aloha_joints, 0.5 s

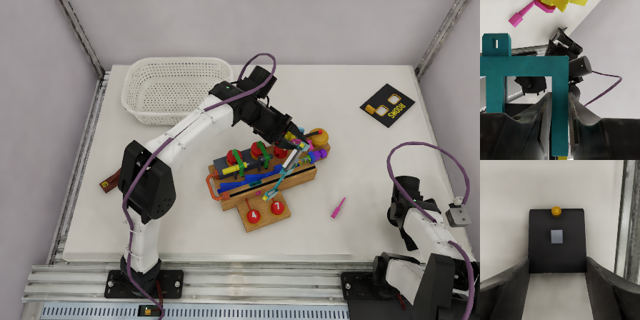R joints -12 59 19 -34 44 68, 138 -429 19, 6 -72 -69, -100 -7 0, 62. L joints -39 113 107 -52 34 -86, 294 -90 224, -1 -72 -69, 61 -55 56, 18. Camera -182 46 958, 50 1 -86, 1 -100 -1
[-0.683, 1.976, 1.870, -0.901, 0.597, -1.509, 0.20, -0.209, 1.027, 0.337, -0.591, 0.766, 1.185, 0.68]

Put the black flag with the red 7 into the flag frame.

[-0.647, 1.578, 1.742, -0.963, 0.353, -1.440, 0.05, -0.209, 1.024, 0.337, -0.595, 0.765, 1.185, 0.53]
